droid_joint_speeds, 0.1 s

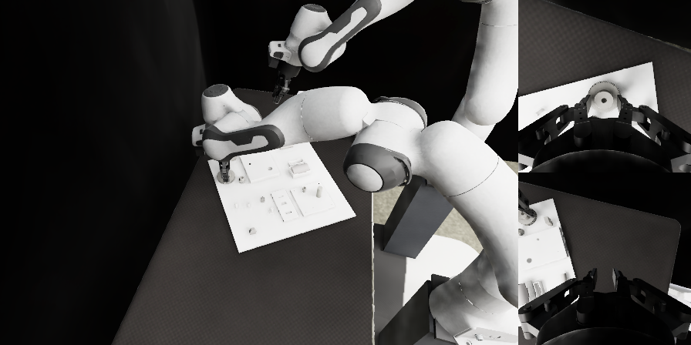R joints -19 17 11 -125 12 157 -81, 623 -323 147, 29 10 -95, 30 -95 0, 29. L joints -17 59 -5 -64 5 123 -87, 719 -14 35, -1 0 -100, 34 -94 0, 46. Camera 407 676 890, 18 -63 -75, -96 -27 0

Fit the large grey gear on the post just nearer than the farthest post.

[0.00, 0.00, 0.00, 0.00, 0.00, 0.00, 0.00, 0.65, 0.00, 0.00, 0.01, 0.00, -0.01, 0.01, -0.02, 0.94]
